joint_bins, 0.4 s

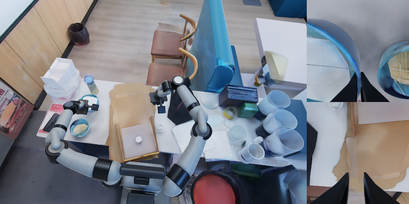R joints -93 27 -66 -67 2 -75 -79, 440 -24 264, 1 17 -98, -27 95 16, 19. L joints -82 76 -84 -79 5 -5 -61, 417 466 124, 15 4 -99, -99 -3 -15, 4. Camera -101 -42 1186, 51 3 -86, 9 -100 1

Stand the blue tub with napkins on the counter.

128 128 128 127 127 129 129 58 149 121 131 145 133 137 145 0
